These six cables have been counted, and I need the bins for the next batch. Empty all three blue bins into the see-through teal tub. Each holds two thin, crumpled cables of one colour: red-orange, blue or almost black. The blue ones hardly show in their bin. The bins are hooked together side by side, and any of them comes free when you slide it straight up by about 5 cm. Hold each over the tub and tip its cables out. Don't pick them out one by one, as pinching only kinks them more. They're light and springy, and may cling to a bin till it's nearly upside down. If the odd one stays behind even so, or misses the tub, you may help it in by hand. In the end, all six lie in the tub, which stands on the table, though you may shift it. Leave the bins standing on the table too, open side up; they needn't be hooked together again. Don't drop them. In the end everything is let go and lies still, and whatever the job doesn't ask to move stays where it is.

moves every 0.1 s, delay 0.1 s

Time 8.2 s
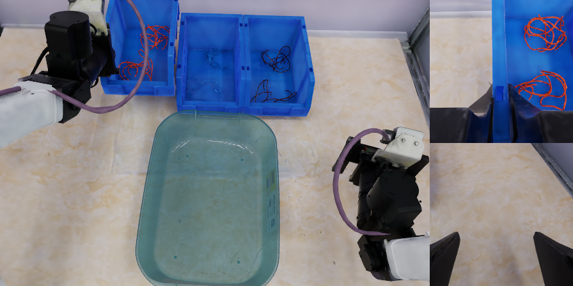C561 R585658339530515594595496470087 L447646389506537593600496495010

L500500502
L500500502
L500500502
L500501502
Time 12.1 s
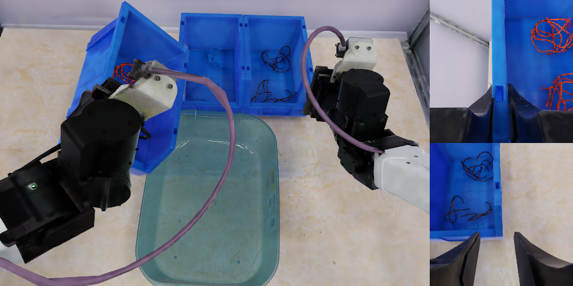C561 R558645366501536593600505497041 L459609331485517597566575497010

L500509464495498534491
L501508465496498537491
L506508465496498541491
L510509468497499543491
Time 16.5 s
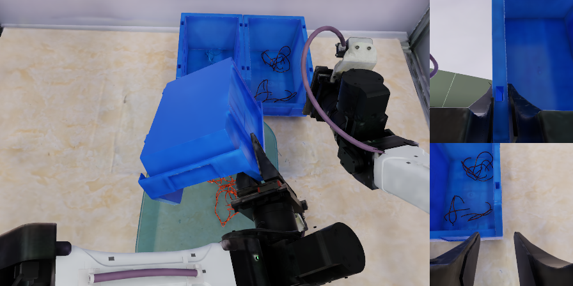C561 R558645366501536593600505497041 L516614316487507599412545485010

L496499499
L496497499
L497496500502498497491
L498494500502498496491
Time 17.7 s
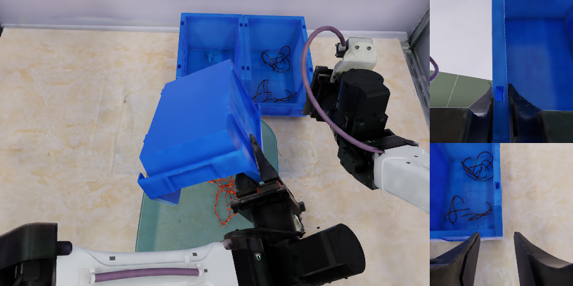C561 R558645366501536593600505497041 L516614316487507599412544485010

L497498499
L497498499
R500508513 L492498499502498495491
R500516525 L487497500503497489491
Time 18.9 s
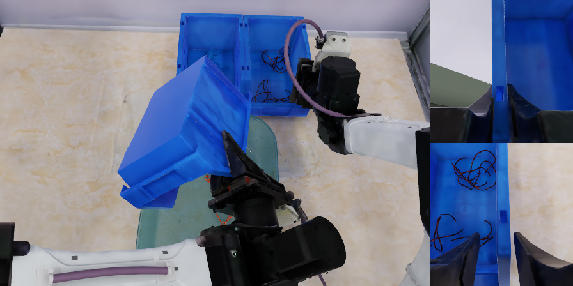C561 R556661384499540592600505499041 L505611316485507599431571485010

R505496515505500500500 L450490509504494470491
R506495511504500500500 L452495510503494470491
R506495508504500500500 L454499512502495470491
R506494506504500499500 L456502513501497469491
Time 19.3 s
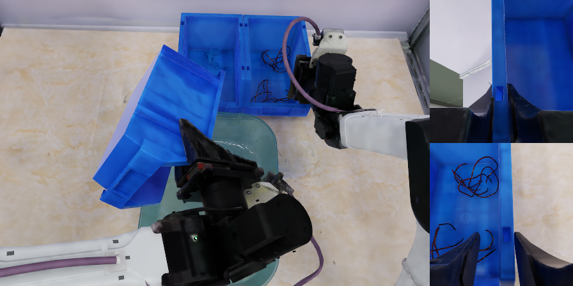C561 R556662388498539592600505500041 L491607319479506598454587484010

R505494505504501499500 L459507516500499469491
R505494505503501499500 L463510518498501468491
R505495504503501500500 L470514522497503467491
R505496504 L476519525495506466491
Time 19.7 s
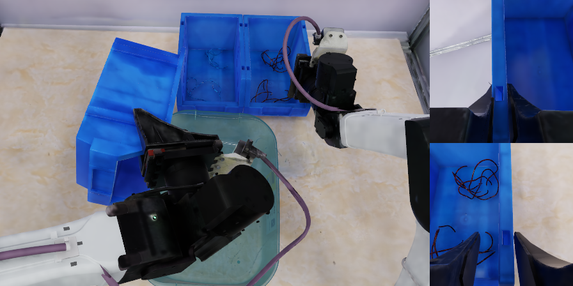C561 R556661388498538593600505500041 L474604322468506595483598488010

R504497503502501500460 L482526528494510466491
R502499501501500499460 L488531531492513465491
R500500500500500500473 L492533533492515464491
R499500499500500500490 L496532535493516462491
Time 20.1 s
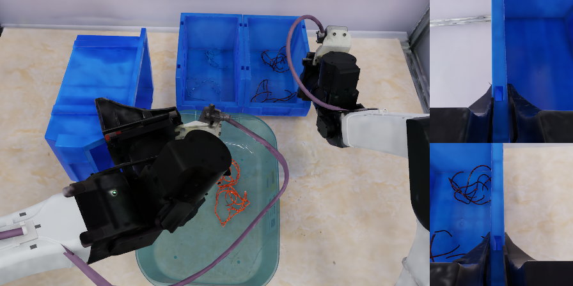C561 R557660389499536593600505499011 L461606328463512592508599491010

R499500499500500500490 L498533536493516461491
R499500499500500500490 L501532537494517459491
L505531539496517457491
L507531539497517456491
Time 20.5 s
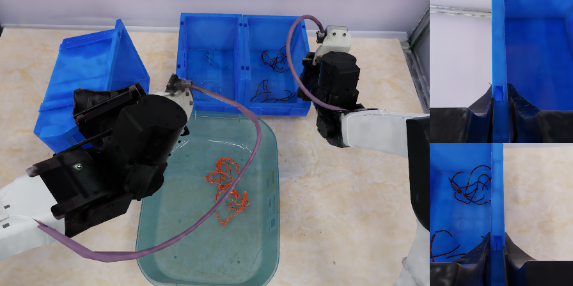C561 R557660389499536593600505500011 L450613337464522591532594490010

R500492500 L510530541499517456491
R500483500 L512527543500517455491
R500472500 L514526545502517454491
R500462500 L516526547503517453491
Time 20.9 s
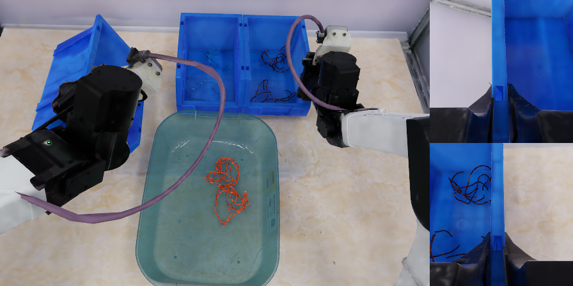C561 R557660389499536593600505500011 L441620346467531589556582493010

R500463499 L526521538503519462491
R501454498 L529521539503519462491
R500445499 L529519541505519461491
R500448500503500501490 L531513537506519464491
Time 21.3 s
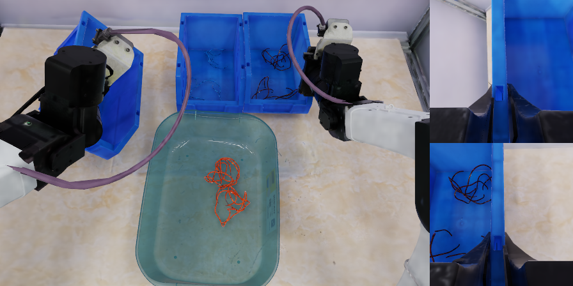C561 R557656389499540592600504500011 L436628354472538588573568494010

R500455500504500501490 L525512541507517463491
R501464500504500501490 L527508544509517461491
R500472500504500502490 L531503541510517463491
R500473500504500502490 L528503545510516462491
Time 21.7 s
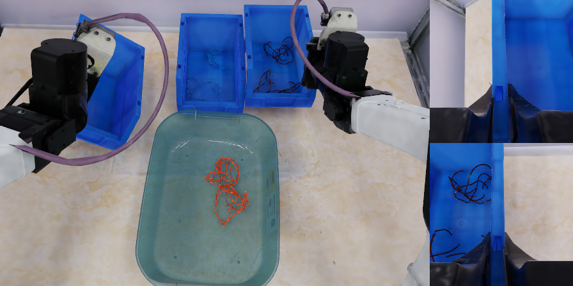C561 R558651389499540592600503500011 L430637361476544586584554497010

R499472500505500502490 L530499548512516461491
R499473500505501502490 L534490546514517463491
R499474501505501502490 L530490549515516463491
R500477502505501502490 L529490550516516463491
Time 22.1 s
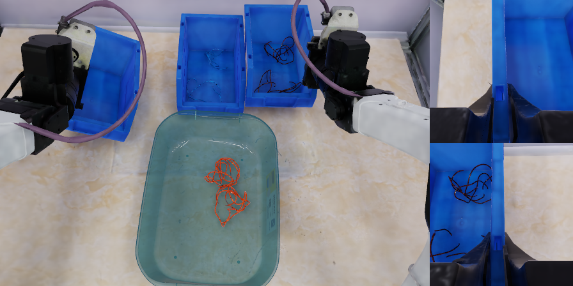C561 R558649388499540591600503500011 L426645368480548586593538501010

R499482504505500502490 L531488548516516465491
R499487505504500502490 L527492548516516466491
R499492504503500502490 L525494546515516467491
R499495503 L524499544515516470491
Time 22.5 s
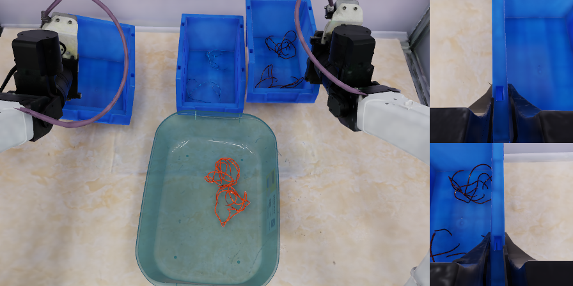C561 R558645389499538592600503500011 L423651378484546587598521507010

R499497502 L525501540514516473491
R499498502 L529497531513517478491
R499498502 L532498523511519481491
R499498502 L533498518510519484490
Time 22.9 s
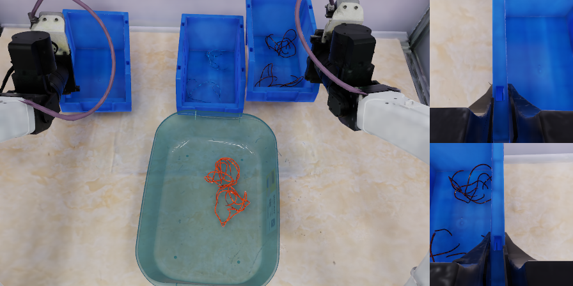C561 R558645389499538593600504500011 L420657385485542590599510512010

R500498502 L532500515509519485491
L532501513508519486491
L532500510507519486491
L532501508506519487491
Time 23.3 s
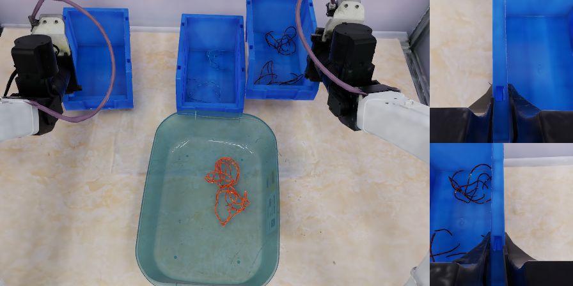C561 R557644389499536593600505500011 L420659388487539591599507512010

R499502500 L532502507505520488491
R500502500 L532505506505520488491
R500502500 L532507505504520488490
R500502500 L531508504504519489490
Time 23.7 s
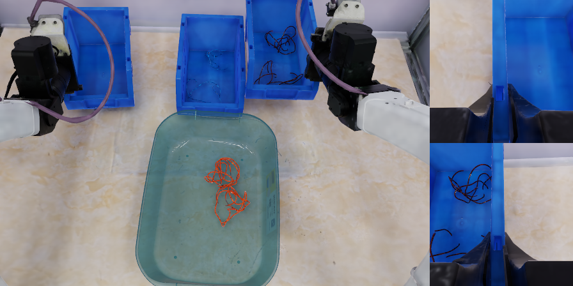C561 R557644389498536593600505500011 L420660389487537592599505512010

L531507503503519490491
R500502500 L531506501502519490490
R500502500 L531506500502519490490
L531505500502519490491
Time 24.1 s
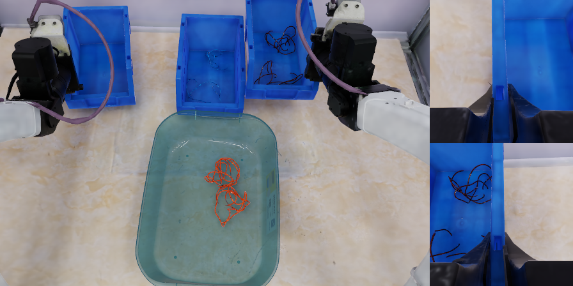C561 R557644389498536593600505500011 L420660389488536592599504512010

L531505500502519490490
L531506500501519491490
L531505500501519491490
L531504500500519492490
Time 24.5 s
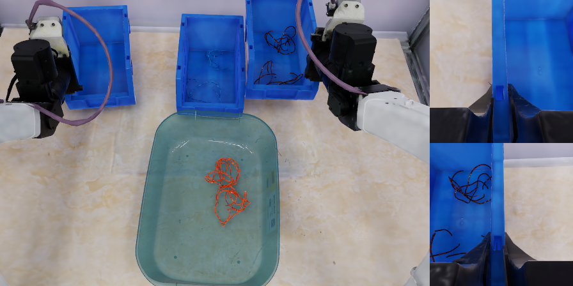C561 R557644389498536593600505500011 L420661389489535593599502511010

L530503500500518493490
L530502500499517494490
L528501500499516495490
L524499500500514496490
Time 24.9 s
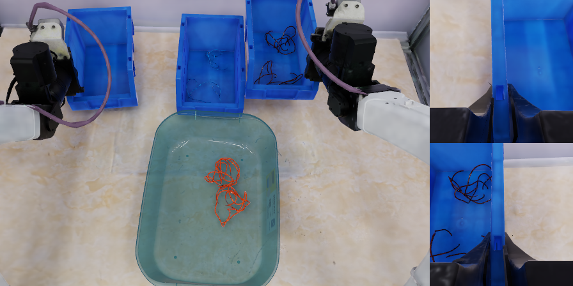C561 R557644389498536593600505500011 L422662390494535594600499507010

L520499500500512496490
R500502499 L517499499500510496491
R500502499 L514498500500508497491
R501502499 L510498500500505498491
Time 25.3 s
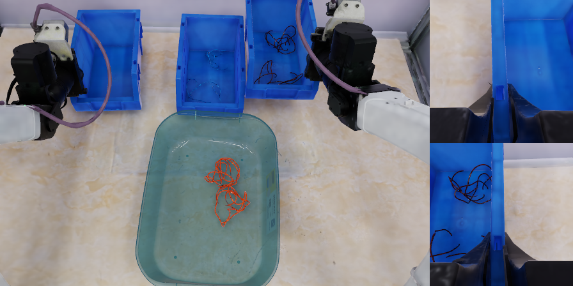C561 R557644389498536593600505500011 L425662389502535593600497499010

R501502499 L507497500500503498491
R501502499 L503497501
R500502499 L501497501
R500502499 L501497501
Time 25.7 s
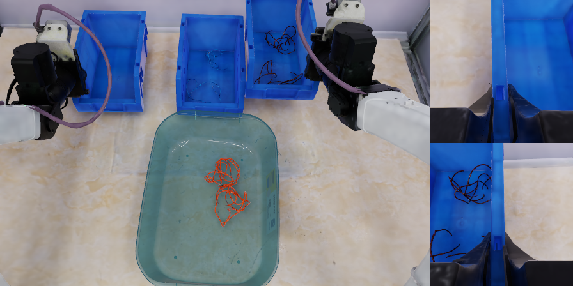C561 R557644389498536593600505500011 L427662389505536593600497496010

R500502499 L501497501
R500502499 L501497501
R501502499 L500497501
R500502499 L500497501
R500502499 L500497501
R509495496500503493490 L500497501500500499531
R518488492500505486490 L500497500501500500531
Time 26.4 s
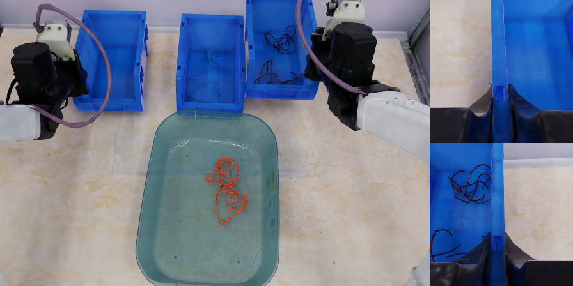C561 R557644389498536593600505500011 L427662389505536593600495496011

R522476484500506482490 L499497501501500501527
R525464477500507481490 L497497501
R523452471501507482490 L496497501502498502500
R517458476501505486490 L496497501502498502500
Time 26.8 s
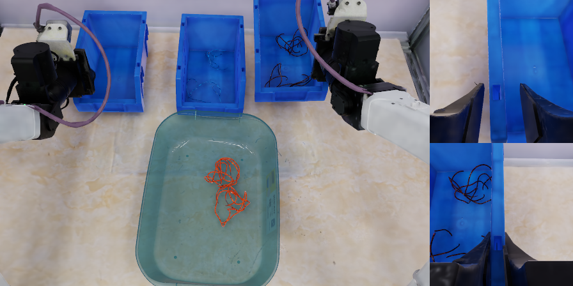C561 R563638386508536593599490495011 L428663389507536593600493495040

R513464472500505485490 L496491493
R510473469497505484490 L496486486
R510475464495505482490 L496481478
R509480469495504485490 L496484481
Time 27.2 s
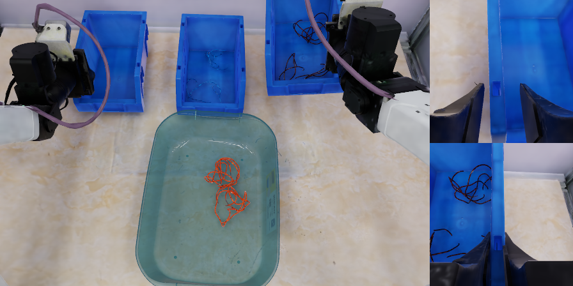C561 R565626380515533593597479492011 L428660387507535593600493495040

R509477466496505485490 L496485477
R509478463496506484490 L496489472
R507478457495507482490 L496492463496499502500
R505484464496505484490 L496493471496499502500
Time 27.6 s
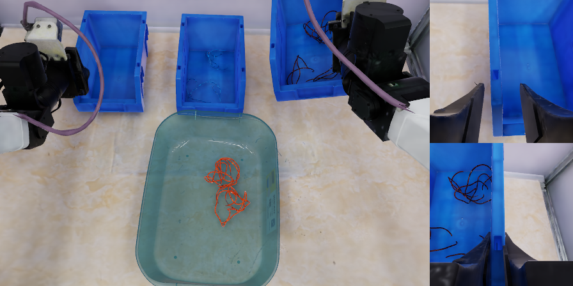C561 R566617372521531593594468489011 L428652380507533594600494495040

R505486461496505484490 L497491471497499502500
R505491458495506482490 L496493469496499502500
R503495452492506480490 L496496461495499502500
R503501459492505482490 L496498469495499502500
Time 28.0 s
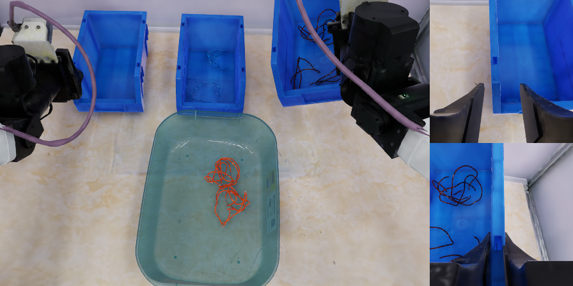C561 R564609364525527593591460487011 L428646374507531595600494495040

R502503458492505482490 L496503481496499502500
R502506456492505480490 L496513490495499502500
R498508450491505477490 L496521492493499502500
R499509459492504480490 L496521492494499502500
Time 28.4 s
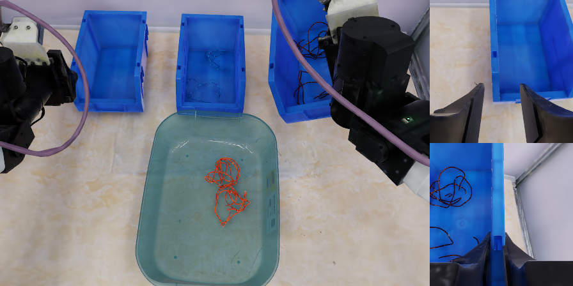C561 R559604351528524593585448488011 L428641370507530595600494495040

R500508459493504479490 L496519493494499502500
R500510459493504478490 L497517494495499501500
R496512453492503475490 L497511497497499501500
R490513451492501472490 L497507499
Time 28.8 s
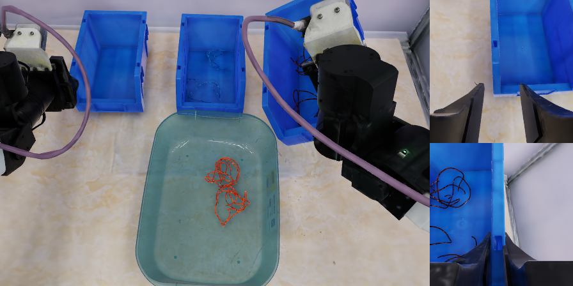C561 R554602341528521594578438491011 L427645368507534594600495495040

R491514451493501470490 L498504500
R497515458494502471490 L499502501
R497516460494502468490 L499501501
R496516461495501466490
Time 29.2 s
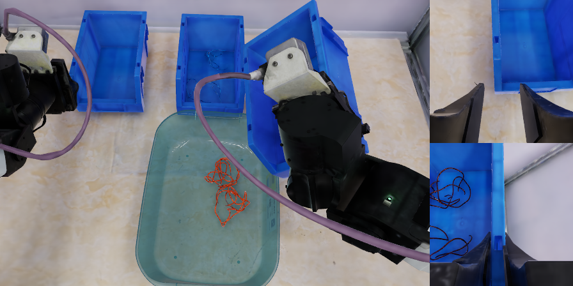C561 R545603329524518595568426497011 L427646367506535593600495495040

R493516461495500462490
R492516463495499460490 L500498501
R494515470496500458490 L500498501
R494515475496501455490 L500498501
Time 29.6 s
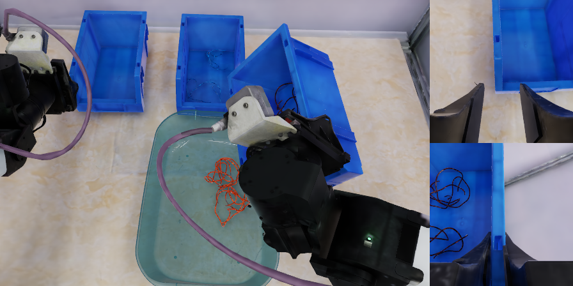C561 R537604319519514597552415502011 L427646367506535593600495496040

R493515480496502453490 L500498501
R491512482497502453490 L500498501
R490508486497501453490 L500498501
R490502489497501453490 L500498501
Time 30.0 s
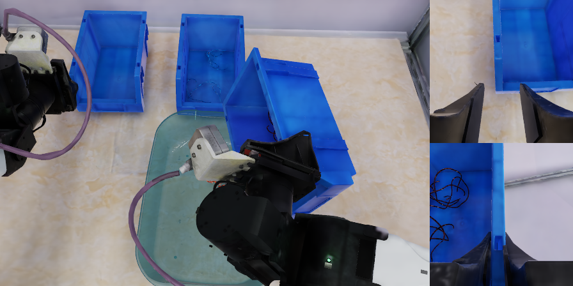C561 R531608316517512598529405507011 L427646367506535593600495496040

R489497493497502454490 L501498501
R487493496497503455490 L501498501
R483489498497503456490 L501498501
R482486499497502456490
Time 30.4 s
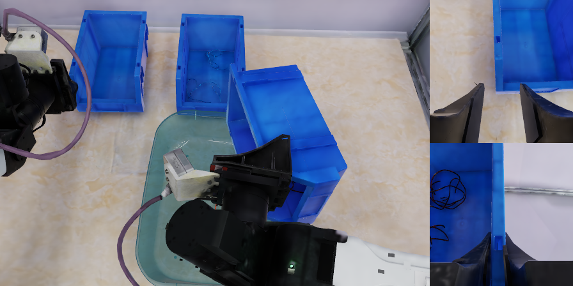C561 R523608315516512598498401512011 L427646367506535593600495496040

R482487499497502454490
R482489499497502452490
R479492500497502451490
R477494499497502452490
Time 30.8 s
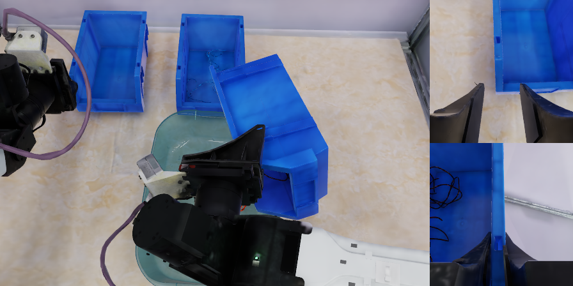C561 R515606317515512598471406516011 L427646368506535594600495496040

R474497499498502453490
R472499498498501454490
R470502497498501454490
R469505496498501454490
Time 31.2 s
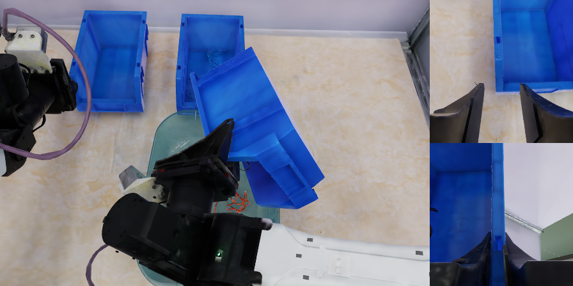C561 R505607319514511598445418517011 L427646368506535594600495496040

R480503495499502462490
R483505495500503464490
R486506495500503465490
R485506495500503466490
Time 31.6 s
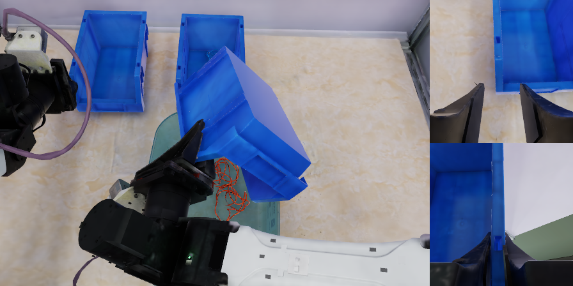C561 R497609319513511599429432517011 L427646368506535594600495496040

R488506494500503470490
R491507493501504473490
R494507493502504477490
R495508493502504479490
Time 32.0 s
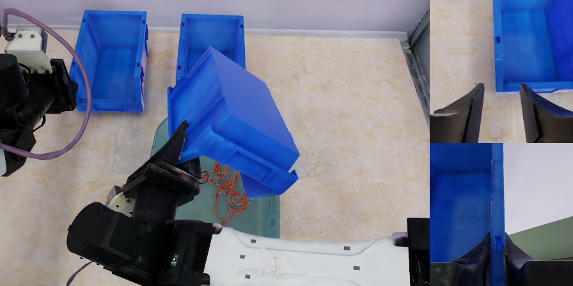C561 R492611319512510599421440516011 L427646368506535594600495496040

R496509493502504479490
R497509493502505479490
R497511493501505479490
R498512493501505479490
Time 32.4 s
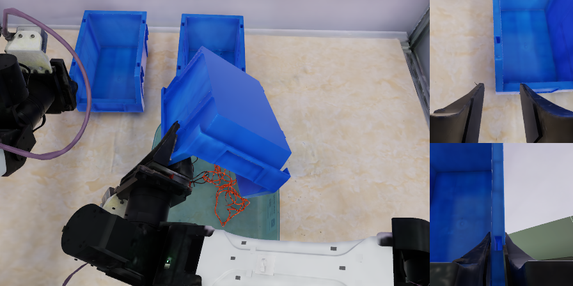C561 R490611319512509599420442515011 L427646368506535594600495496040

R499510493501505480490
R502507493501505481490
R504505493501505481490
R505505493501505481490
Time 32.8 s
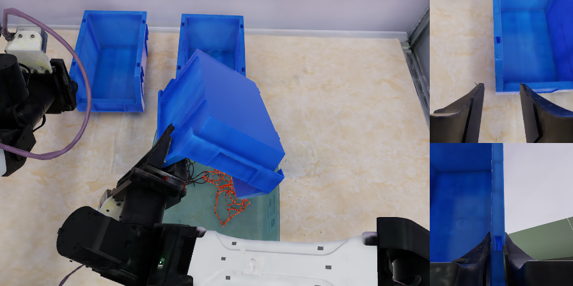C561 R488613320512509599419443515011 L427646368506535594600495496040

R505506493501505482490
R506506493501505482490
R505506494501505483490
R506504495501504486490
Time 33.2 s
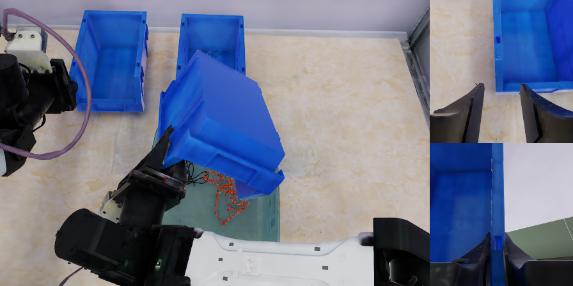C561 R488614319514508599415449516011 L427646368506535594600495496040

R506501497501503489490
R506498498502503493490
R506497498502503495490
R506497498502503497490
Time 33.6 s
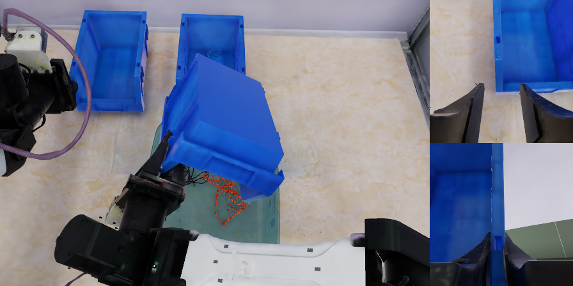C561 R487615318514508599412456516011 L427646368506535594600495496040

R507497498502503499490
R507498498502503500490
R507498498502503500490
R507498498502503500490
R507497498502503500490
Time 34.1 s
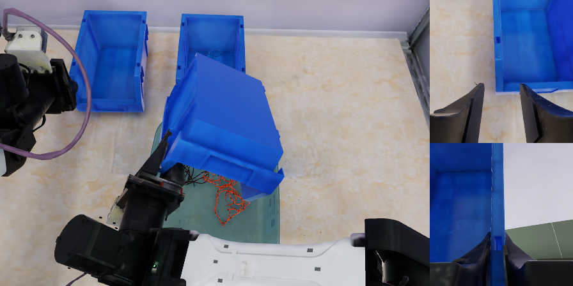C561 R488615318514508599411457517011 L427646368506535594600495496040

R507497498503503500490
R506496498503503500490
R505496498503503500490
R505494499503503500490
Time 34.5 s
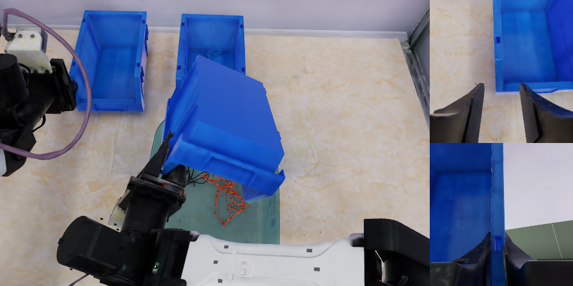C561 R488616318514508599411458517011 L427646368506535594600495496040

R504492499503503501490
R505492499503503500490
R505493499502503500490
R506493498502503500490
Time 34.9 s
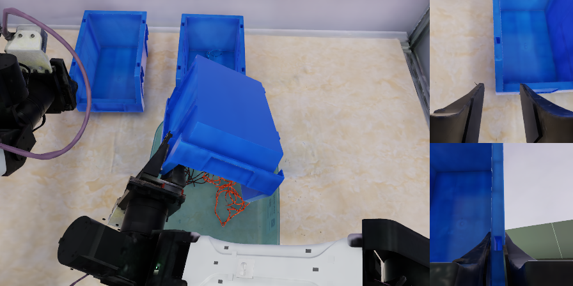C561 R488616318514508599411457516011 L427646368506535594600495496040

R506493498502503500490
R506494498502503500490
R506494498502503500490
R505494499502503501490
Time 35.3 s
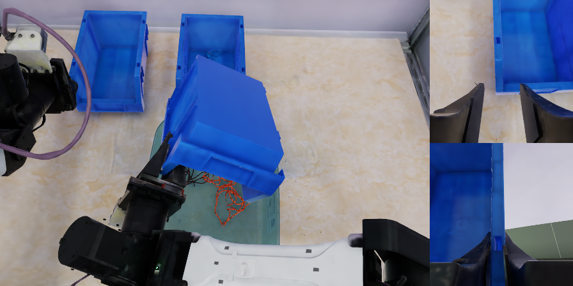C561 R488616318514508599411458516011 L427646368506535594600495496040

R505494499502503501490
R504494499502503501490
R503493499502503501490
R502492499503503501490
